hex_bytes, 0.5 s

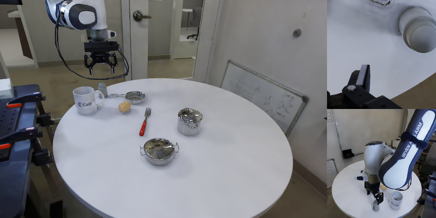R -274 359 884, 0 100 3, -95 1 -30, 87. Camera 464, 3 52 86, 100 -5 0

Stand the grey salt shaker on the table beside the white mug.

7FF80872B8067F8813002
